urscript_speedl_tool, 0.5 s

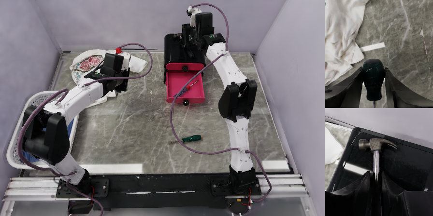R 117 653 751, -35 49 80, 93 11 34, 22. L -173 715 543, 6 70 71, 97 11 -20, 35. Camera 860, 2 86 50, 100 -2 0

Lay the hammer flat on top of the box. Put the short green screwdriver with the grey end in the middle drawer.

speedl(in_tool([0.061, -0.012, -0.096, -0.04, 0.10, 0.04]), a=5) # right
rq_move(83) # right
speedl(in_tool([0.000, 0.000, 0.000, 0.00, 0.00, 0.00]), a=5) # left
rq_move(255) # left
